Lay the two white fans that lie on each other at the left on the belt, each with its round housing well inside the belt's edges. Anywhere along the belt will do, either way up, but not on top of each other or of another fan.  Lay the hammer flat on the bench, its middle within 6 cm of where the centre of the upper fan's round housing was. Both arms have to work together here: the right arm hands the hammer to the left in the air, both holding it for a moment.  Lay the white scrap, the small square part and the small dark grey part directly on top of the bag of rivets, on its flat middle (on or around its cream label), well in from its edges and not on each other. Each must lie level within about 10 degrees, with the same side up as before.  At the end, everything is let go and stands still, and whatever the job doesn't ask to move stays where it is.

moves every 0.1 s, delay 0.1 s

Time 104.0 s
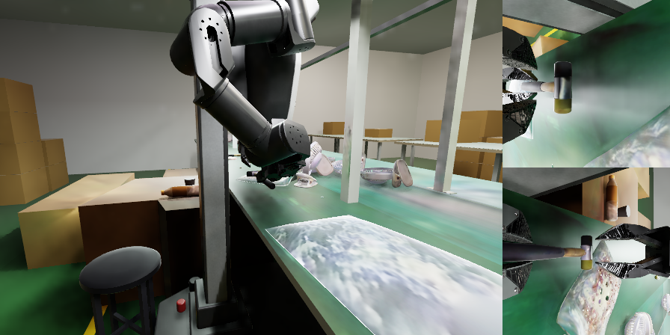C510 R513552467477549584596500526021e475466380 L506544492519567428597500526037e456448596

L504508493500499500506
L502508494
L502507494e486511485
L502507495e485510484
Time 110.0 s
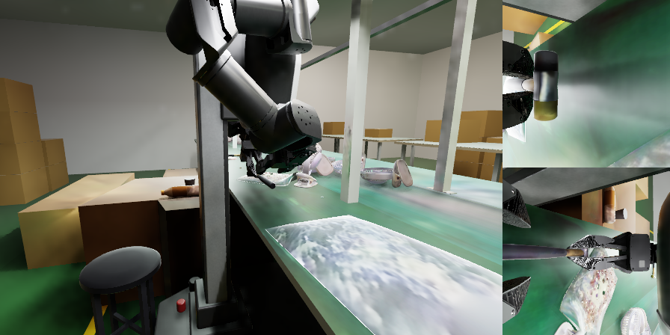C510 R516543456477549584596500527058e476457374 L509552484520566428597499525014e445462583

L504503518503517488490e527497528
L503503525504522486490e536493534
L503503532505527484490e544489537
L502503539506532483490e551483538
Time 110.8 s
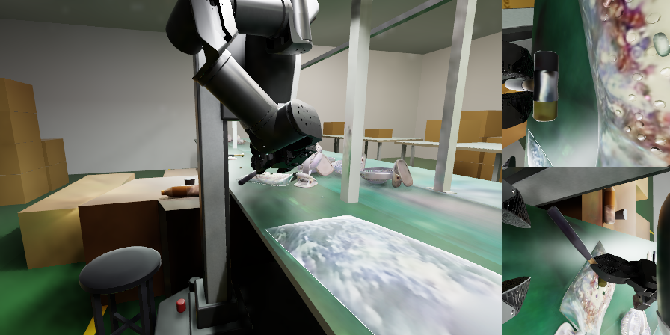C510 R516543456477549584596500527058e476457374 L509551509489571430579463450014e479449606

L504493578513536492490e560449511
L509487578513536494490e556450503
L511483579514533496490e547451496
L516479577515529497490e540452491
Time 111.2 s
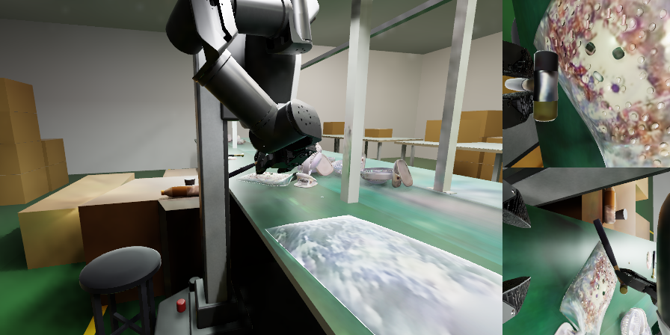C510 R516543456477549584596500527059e476457374 L509547538465582454539468414014e501431610

L516476568514524499490e533457488
L516477557512519499490e525464487
L513481543510514500490e518473489
L509488525506508500490e511484493
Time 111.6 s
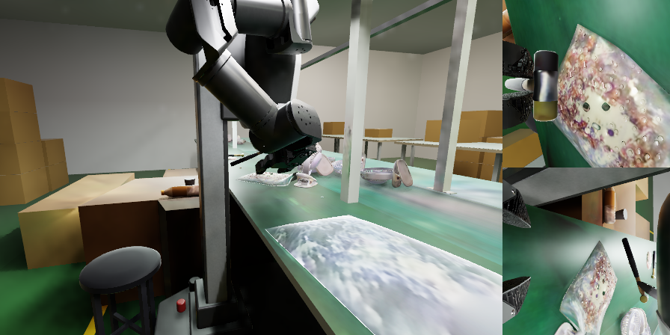C510 R516543456477549584596500527059e476457374 L513539561456587479510482402014e513416606

L506495511503503499490e504493497
L503499504
L501500503
L500500502
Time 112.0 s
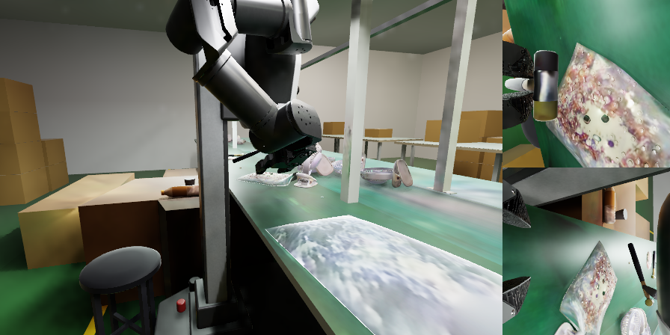C510 R516543456477549584596500527059e476457374 L515535567455588487504487401014e515412604

L501500502
L501500502
L501500502
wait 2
L497503506501501501490e503501500
L489510518504504503490e508503499
L476518533509507505490e514507499
L464524549512511507490e518510498
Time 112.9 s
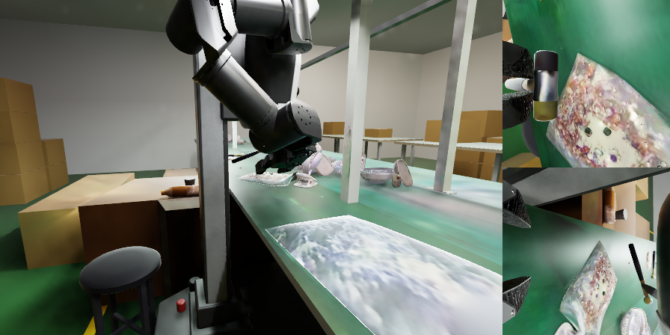C510 R516543456477549584596500527059e476457374 L513538573453588494499493400014e518413604

L454525562514515510490e523515497
L449523571515519511490e527520496
L449520576514523512490e529524495
L451515576512526513490e530529493
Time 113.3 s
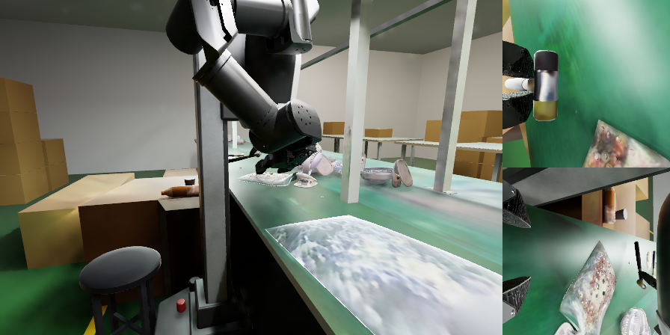C510 R516543456477549584596500527059e476457374 L497549601447581525474512404014e527419602

L457511573510529513490e528533492
L464509565506530513490e525536491
L471510554502530512490e522537491
L478510544499528511490e518536490
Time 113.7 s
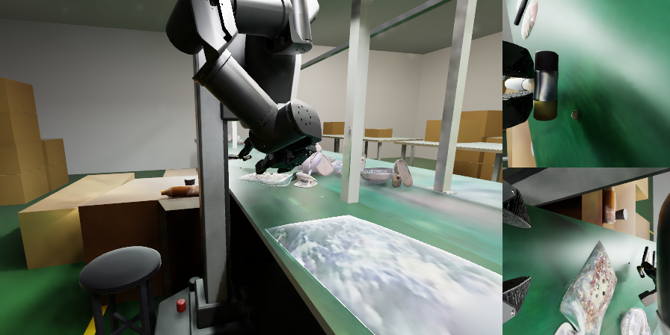C510 R516543456477549584596500527059e476457374 L484554630454569556434516426014e537432599

L481510532496525511490e514533490
L486510522495521509490e510529491
L489508513496515507490e506523493
L492505507498508505490e503514496
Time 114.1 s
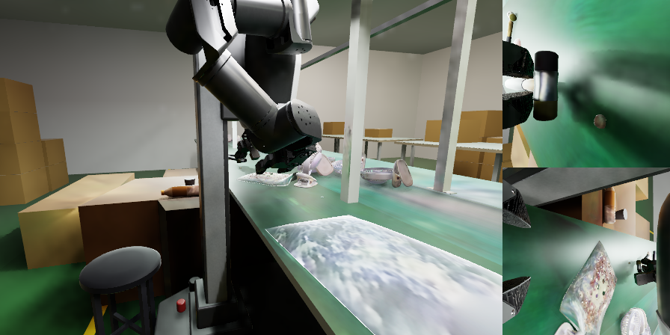C510 R516543456477549584596500527059e476457374 L480559642466567566413505450014e543443596

L495502503499503503490e501507499
L497500501
L498499501
L498499501
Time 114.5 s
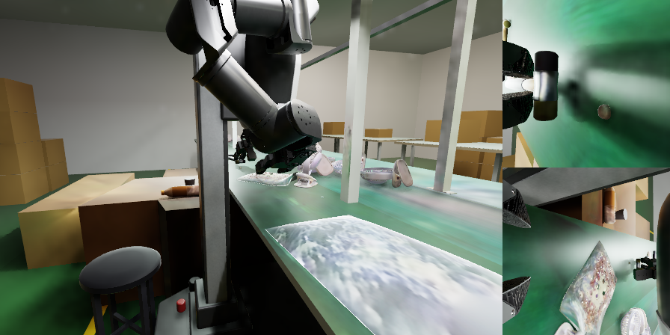C510 R516543456477549584596500527059e476457374 L478560643468567567410500457014e543447595

L498499501
L498499500
L498499500
L499506500
L499512500
L501511499
L500510498
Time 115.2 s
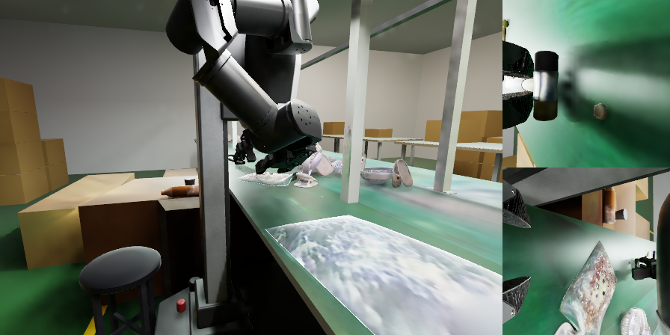C510 R516543456477549584596500527059e476457374 L478562644468567567410499457014e543449594

L499512498
L499509498500500499527
L499503499500500499527
L500501499500499500523
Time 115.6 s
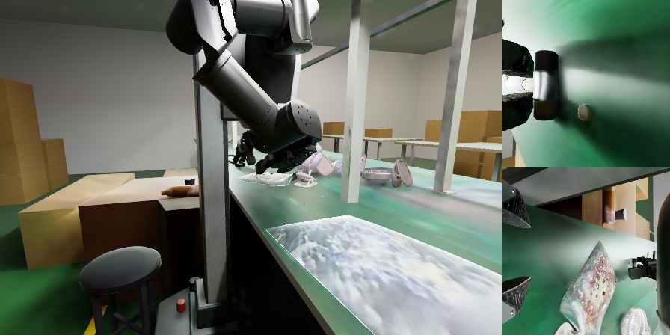C510 R516543456477549584596500527059e476457374 L478565644468567567409500458023e543452594

L501501499500499500509
L502502499
L502502498
L502501499
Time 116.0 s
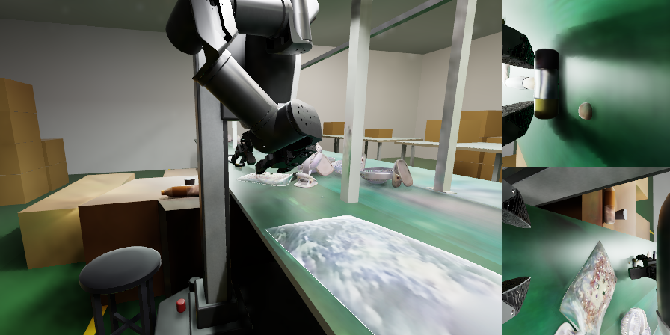C510 R516543456477549584596500527059e476457374 L477565644467567567410499457039e542452594

L500501499
L500495499
L500489499
L500485501
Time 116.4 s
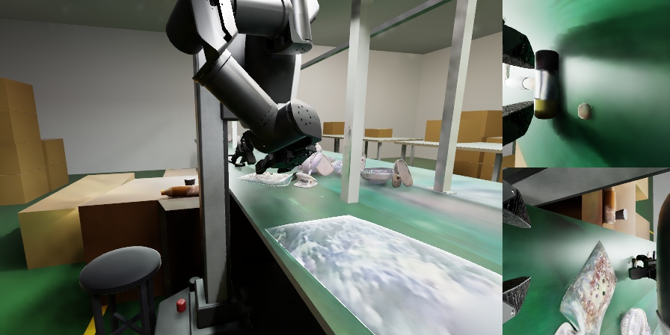C510 R516543456477549584596500527059e476457374 L478565643468567567410500457039e543451594

L500484501
L501484501
L501484501
L501484501
